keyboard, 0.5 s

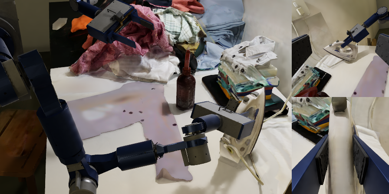R 286 680 1041, 58 35 74, 78 4 -63, 26. L -16 497 1229, 77 13 -62, -62 38 -69, 86. Camera 842, 0 51 86, 100 0 0

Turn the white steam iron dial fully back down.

R> a21 f15 s9 i6 l5 x11
